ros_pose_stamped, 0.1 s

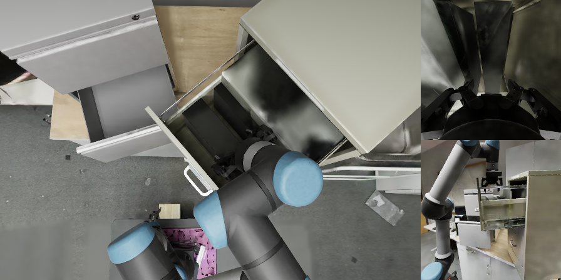R 403 -193 666, 31 27 -91, -64 77 1, 85. Camera 290 -143 1414, 17 0 -99, 0 -100 0
pose: {position: {x: 0.4030, y: -0.1933, z: 0.6661}, orientation: {x: -0.333, y: 0.919, z: 0.075, w: 0.197}}
gripper: {position: 0.0849}

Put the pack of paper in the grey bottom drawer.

pose: {position: {x: 0.4010, y: -0.1902, z: 0.6398}, orientation: {x: -0.334, y: 0.919, z: 0.074, w: 0.197}}
gripper: {position: 0.0850}
